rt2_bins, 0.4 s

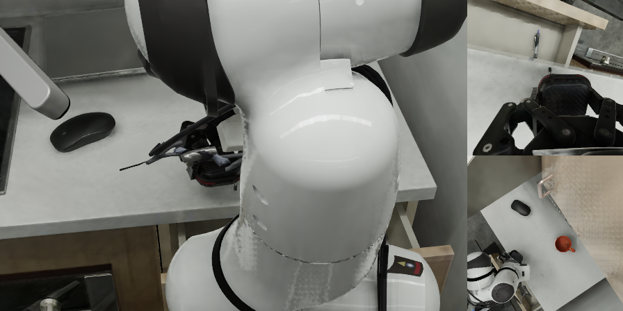R 388 58 235, 6 22 -97, -30 94 20, 73. Camera -404 100 990, 74 -7 -67, -9 -100 0

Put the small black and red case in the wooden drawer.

0 100 90 129 136 127 101 153
